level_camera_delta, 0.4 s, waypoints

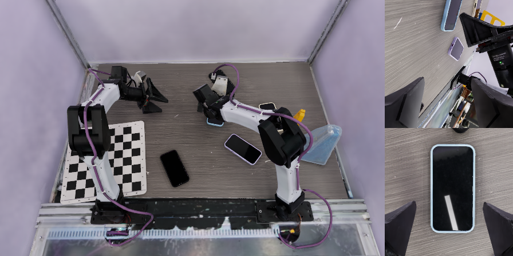R 84 880 589, 18 65 74, 97 -1 -23, 90. L -141 823 569, 83 51 22, 48 -86 15, 61. Camera 953, -2 87 48, 100 2 0

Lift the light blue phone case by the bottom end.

R503531488500500500500 L500500500500500500499
